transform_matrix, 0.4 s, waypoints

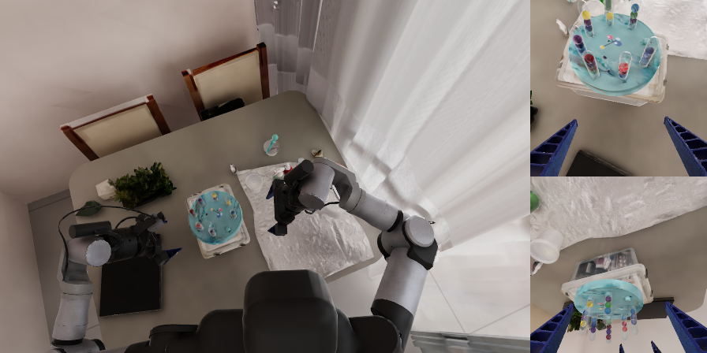R 378 -7 242, 0 37 -93, -100 0 0, 103. L 331 307 212, 30 -60 -74, -86 -50 5, 103. Camera 69 1 1330, 37 0 -93, -4 -100 -2
right matrix: 0.002 -1.000 -0.001 0.378 -0.928 -0.002 0.372 -0.007 -0.372 0.000 -0.928 0.242; gripper: 0.103
left matrix: 0.405 -0.863 0.302 0.331 -0.626 -0.502 -0.597 0.307 0.667 0.053 -0.743 0.212; gripper: 0.103

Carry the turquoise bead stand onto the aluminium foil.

right matrix: 0.001 -1.000 0.000 0.378 -0.928 -0.001 0.372 -0.006 -0.372 0.000 -0.928 0.242
left matrix: 0.320 -0.929 0.184 0.353 -0.794 -0.369 -0.483 0.311 0.517 0.009 -0.856 0.202
